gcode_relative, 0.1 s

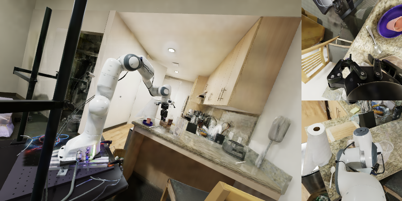R 566 -91 119, 4 -21 -98, 54 83 -15, 63. Camera -208 -668 344, 68 73 -8, 71 -63 30

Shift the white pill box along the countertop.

G91 G1 X8.4 Y-11.0 Z-0.9 A0.0 B-2.2 C-3.2 S67.4
